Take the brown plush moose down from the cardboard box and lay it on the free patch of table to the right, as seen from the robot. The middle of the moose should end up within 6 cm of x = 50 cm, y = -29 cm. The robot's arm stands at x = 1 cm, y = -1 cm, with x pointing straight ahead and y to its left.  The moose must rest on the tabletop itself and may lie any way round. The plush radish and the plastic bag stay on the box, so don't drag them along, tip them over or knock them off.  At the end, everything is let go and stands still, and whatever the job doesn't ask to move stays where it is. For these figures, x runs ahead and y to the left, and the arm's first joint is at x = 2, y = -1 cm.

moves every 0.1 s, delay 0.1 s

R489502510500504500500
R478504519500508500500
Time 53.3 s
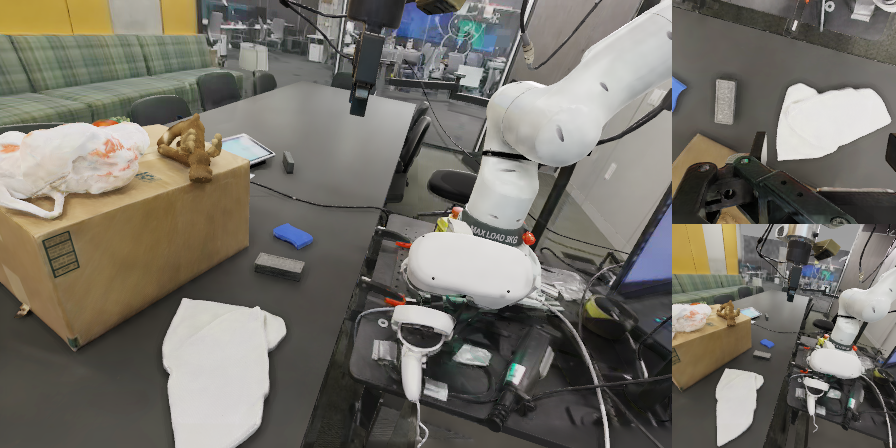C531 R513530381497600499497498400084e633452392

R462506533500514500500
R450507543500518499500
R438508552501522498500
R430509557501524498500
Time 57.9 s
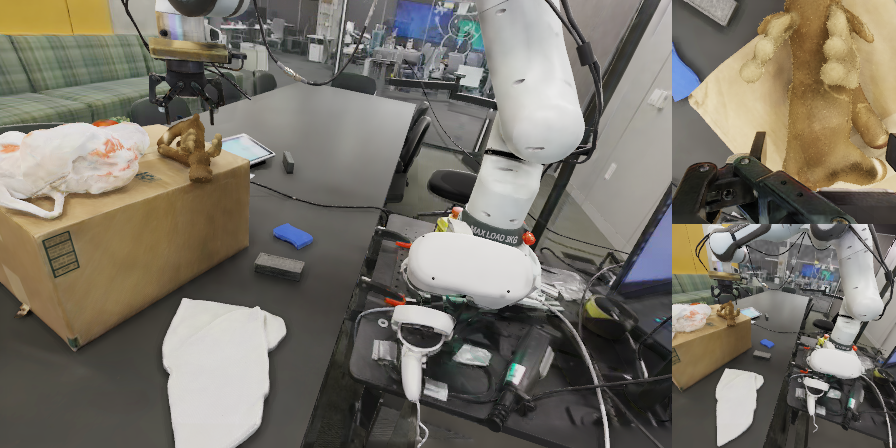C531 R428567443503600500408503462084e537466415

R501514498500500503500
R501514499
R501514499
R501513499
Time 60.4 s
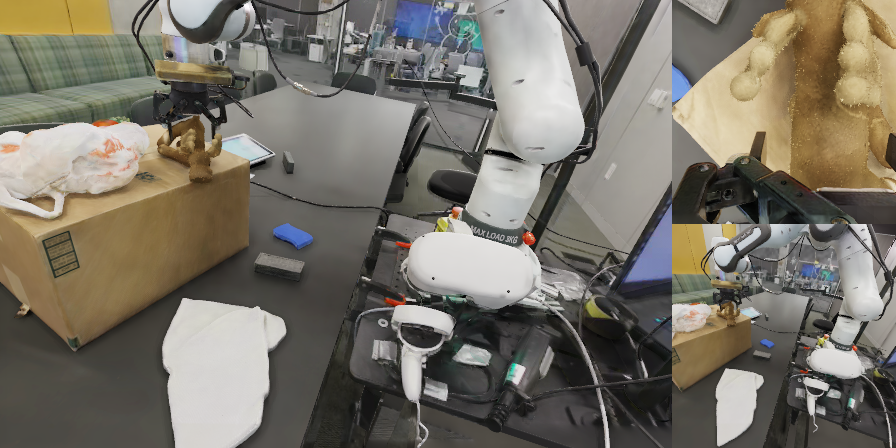C531 R428574442501600500408501462084e537466415

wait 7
R499501500500500500460
R499501500500500500460
R499501500500500500460
R499501500500500500460
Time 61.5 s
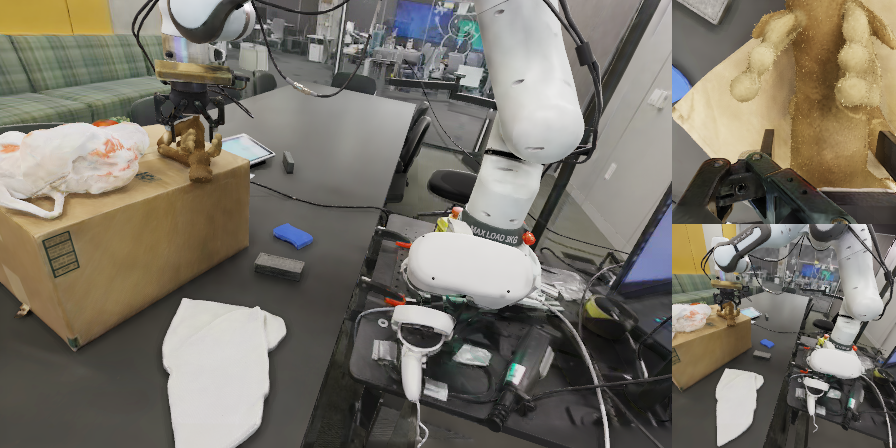C531 R428574442501600500408501462064e537466415

R499501500500500500460
R499501500500500500460
R499501500500500500460
R499501500500500500460
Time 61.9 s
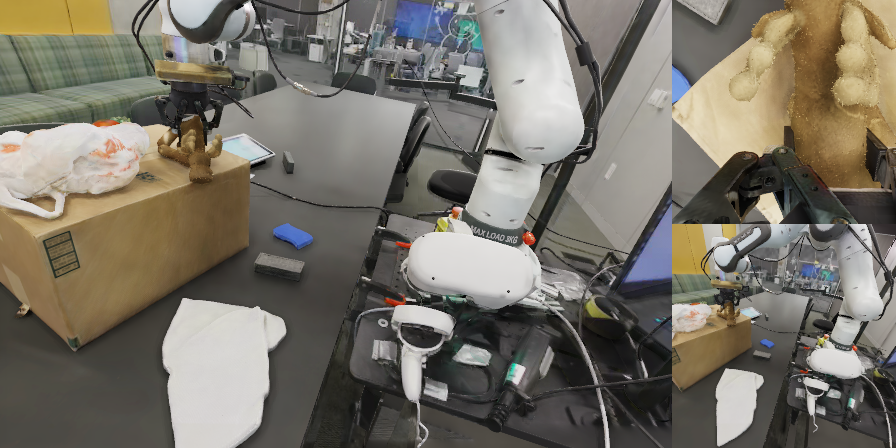C531 R428574442501600500408501462046e537466415

R499501500500500500460
R499501500500500500460
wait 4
R499491500
R499481500
R502465503
R508451505
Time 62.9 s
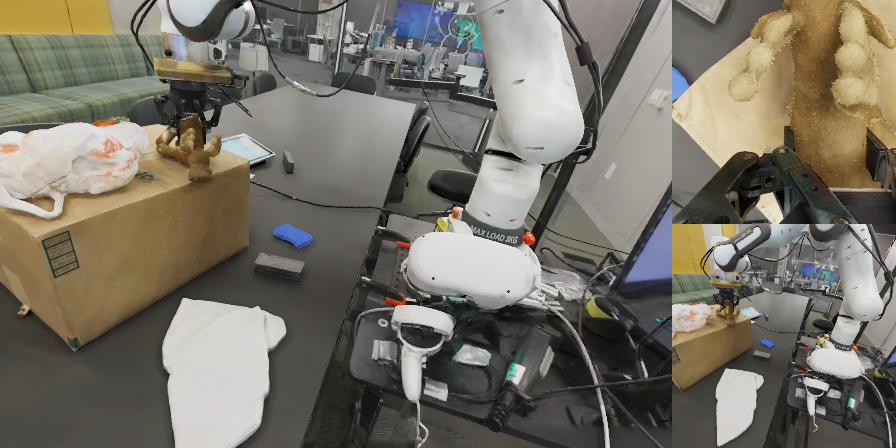C531 R427572443500600500408500462046e538465415

R526448519
R544450532
R562465546500494498490
R575479554500489498490
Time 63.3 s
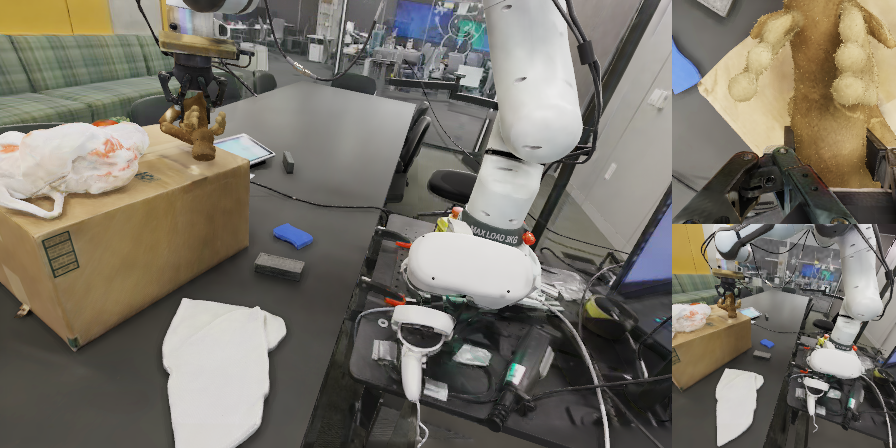C531 R432560451499600501408500462046e544461416

R583490556499486498490
R584494554499485499490
R581495552500485500490
R579494551500484501490
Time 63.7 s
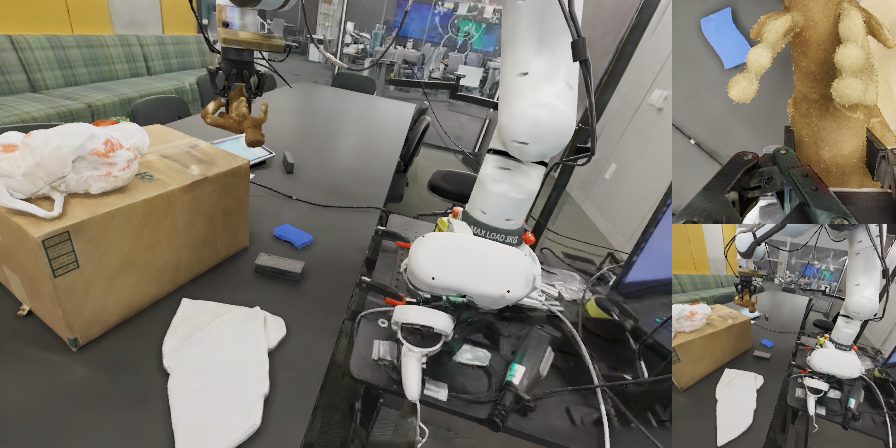C531 R454559470502600500413502450046e554454418

R578497549500484502490
R576500550500484502490
R574510549501484502490
R571519547501484502490
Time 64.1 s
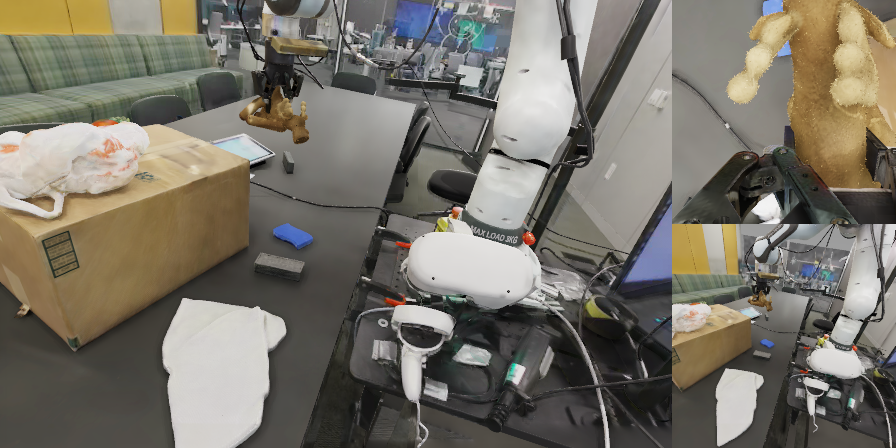C531 R473560486502600500421501439046e562451420

R564536541501484502490
R557548536500484501490
R544563527500484501490
R533574522500483501490
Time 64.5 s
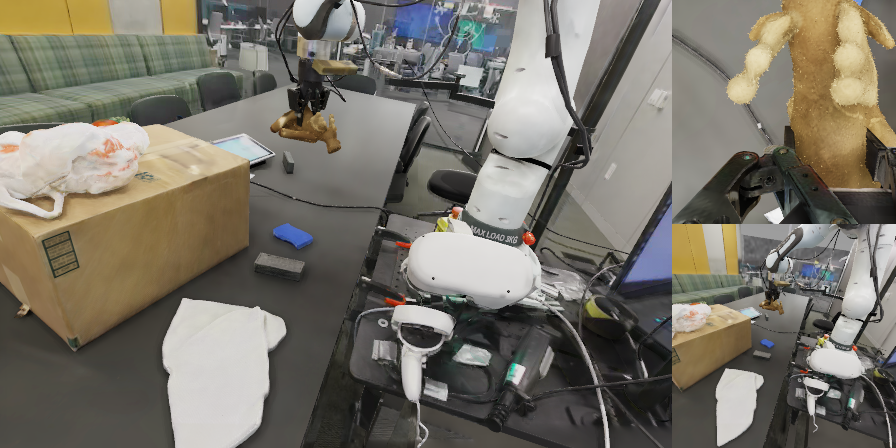C531 R492571500501600500430501428046e565451424

R521582515501485501490
R513587510501486501490
R506588506501490500490
R502588503500494500490
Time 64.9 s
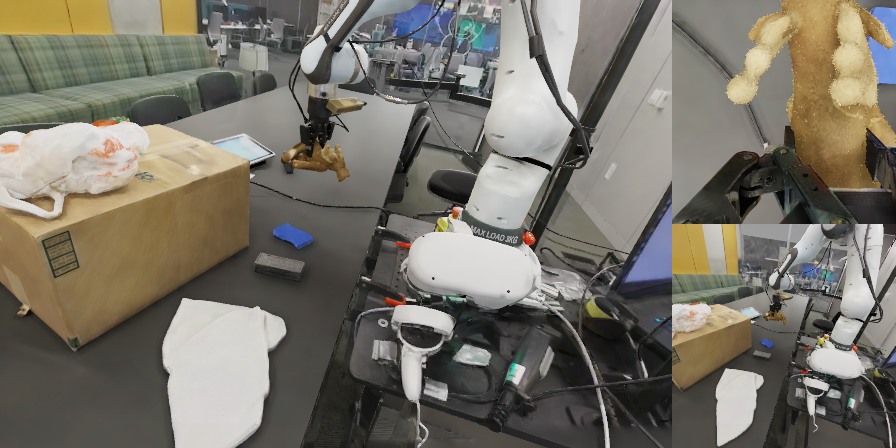C531 R499599505501600500442501419046e557460434

R499582503500496501490
R497575505
R496563508
R496554509
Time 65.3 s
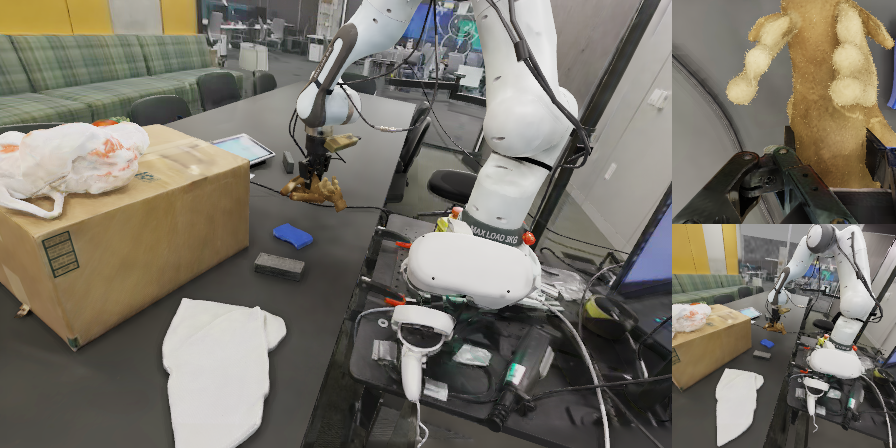C531 R500624503501600499443500418046e548472443

R495542509
R495533508
R495523508
R495516507
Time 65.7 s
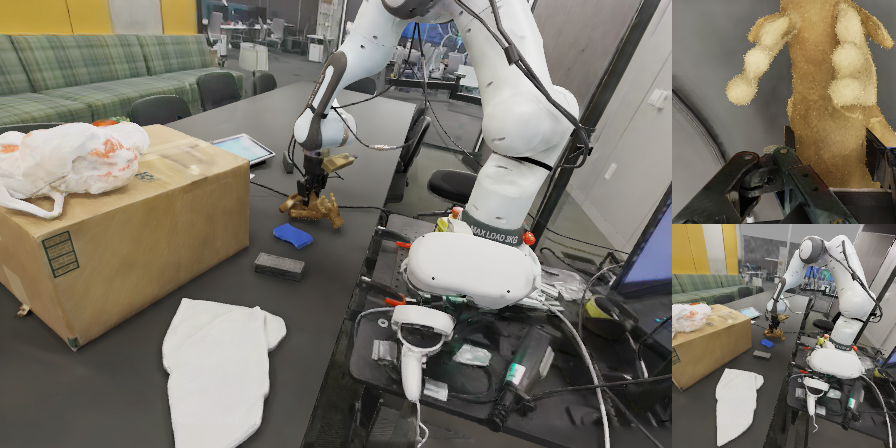C531 R500636503501600499443500418046e544480448

R496510507
R497506506
R497502506
R498502505
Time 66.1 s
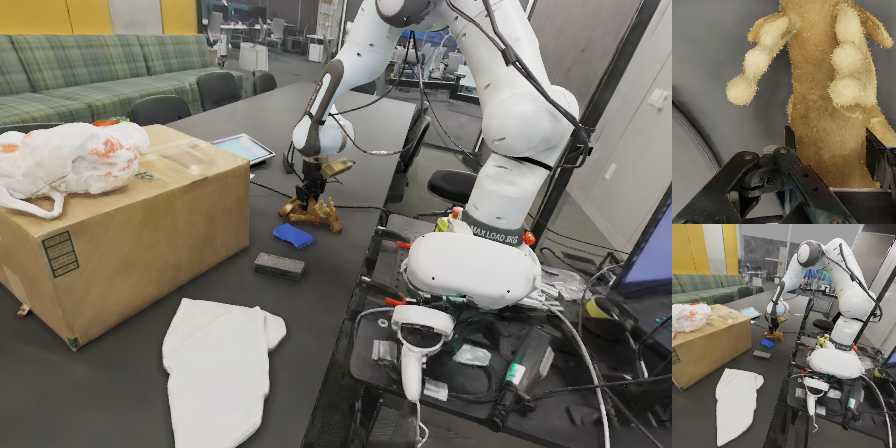C531 R500640504501600499443500418045e543484449

R498501505
R498501504
R498501504
R499501504
R499501504
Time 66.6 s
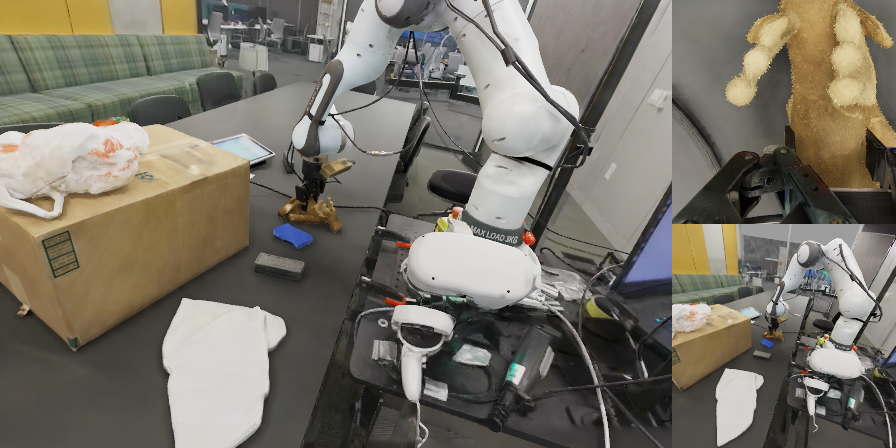C531 R499640504501600499444500417045e543484449

R500501503
R500501502
hold
hold
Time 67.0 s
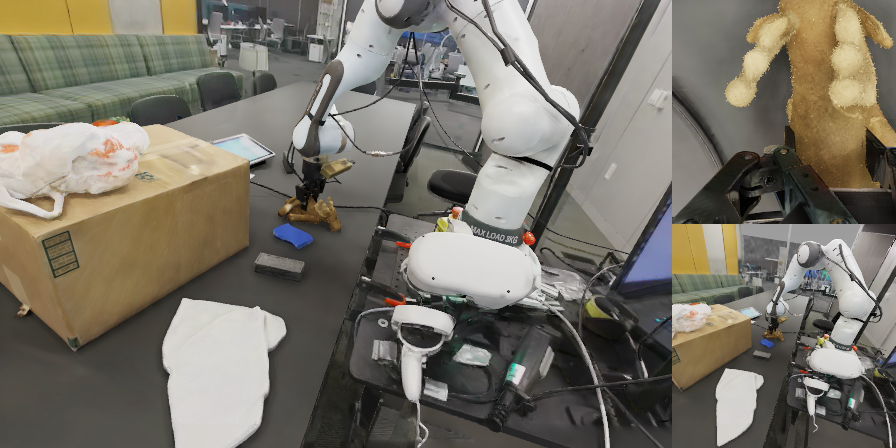C531 R499640505500600500445500417045e543484450

hold
R500500500500500500538
R501499500500500500539
R501499500500500500539
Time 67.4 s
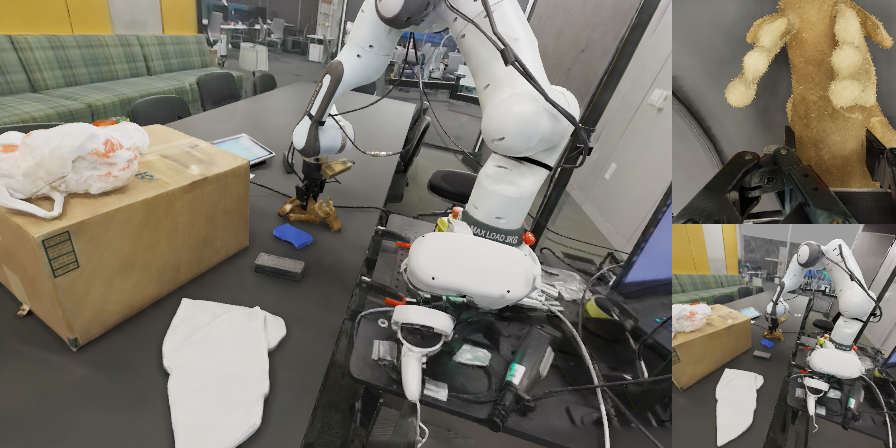C531 R499640505500600500445500417051e543484450

R500498500500501500533
R500486499500501500524
R499475499500500500516
R500457499500500499508
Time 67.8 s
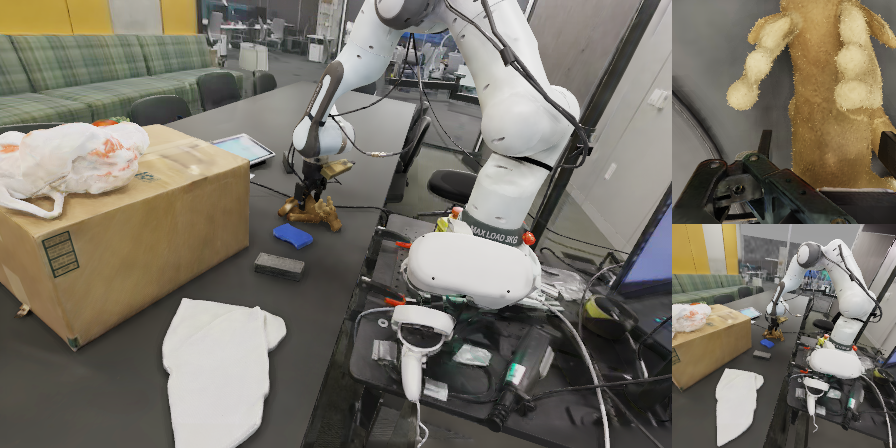C531 R499640506500600500444500417080e543484450

R501441497
R505430493
R509425490
R513435488499500497500
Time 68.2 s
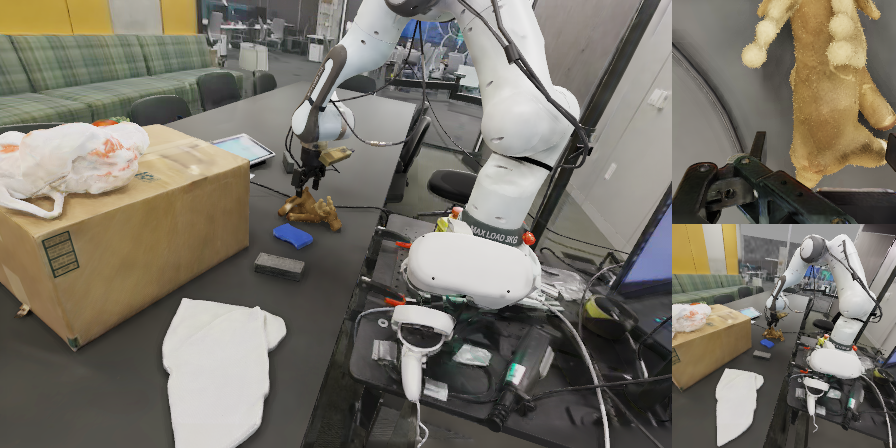C531 R496626509497600501444500417083e547476446

R514446486499500497500
R515465485499500496500
R515480486499500496500
R514489487499500496500
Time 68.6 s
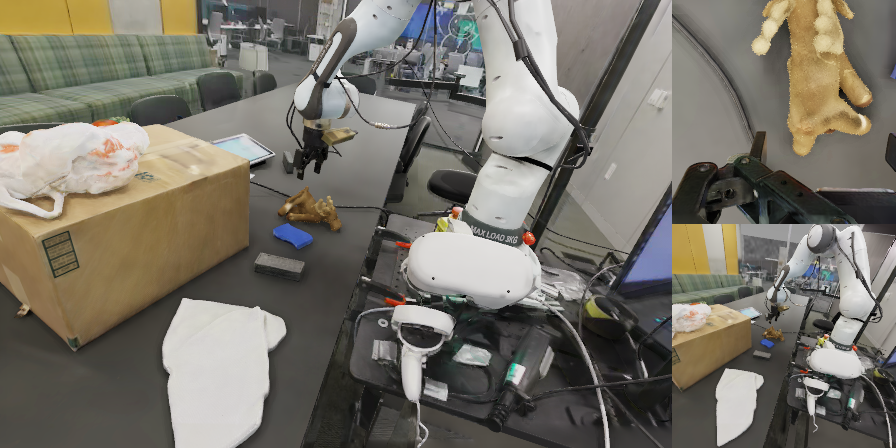C531 R496614508497600501444499417083e550469442

R513493488499500496500
R512492490499500496500
R511491491499500496500
R509491492499500497500
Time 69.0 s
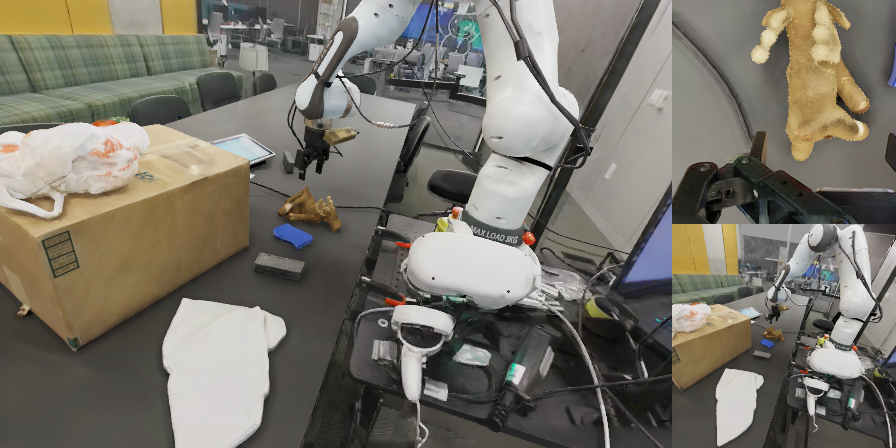C531 R498614507498600500445499417083e551467441

R506492494
R503495496
R502498499
hold
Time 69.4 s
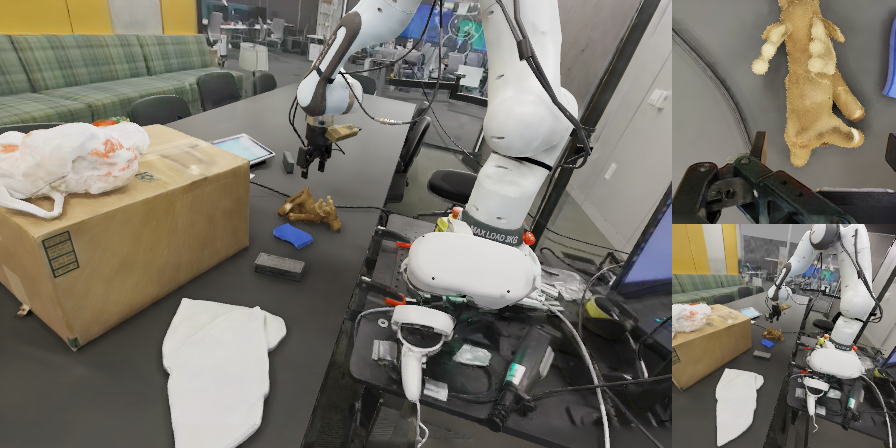C531 R499612505500600500445500417083e552466439

R500502501
R499502501
R498502501
R498502501
R498502501
R498502501
R498502501
R498502501
R498502501
R498502501
R498502502
R498501502
R498501502
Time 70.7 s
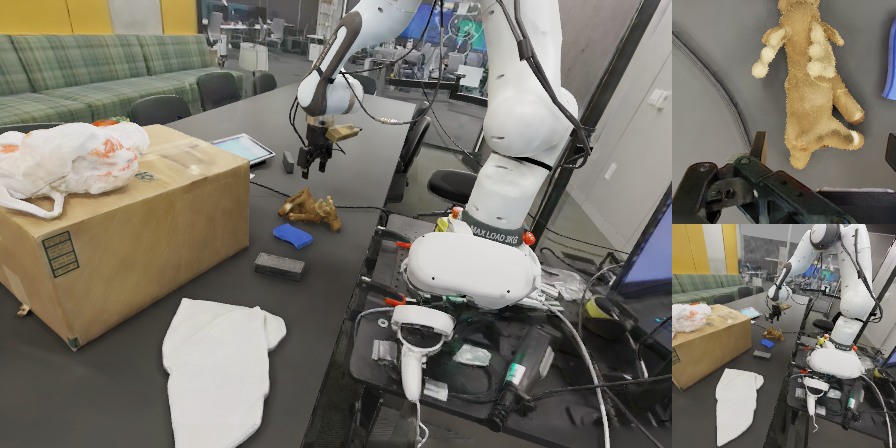C531 R500612505500600500444500417083e552465439

R498500502
hold
hold
hold
